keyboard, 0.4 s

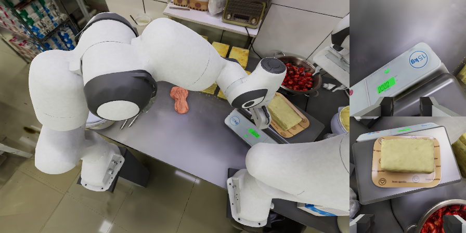R 610 517 436, -13 99 -6, -46 -1 89, 73. L 327 614 346, 18 98 1, -12 2 99, 28. Camera 802, -1 88 47, 100 2 0

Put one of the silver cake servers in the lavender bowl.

R> a1 f3 w1 z3 L> a53 f1 w11 e15 l2 z2
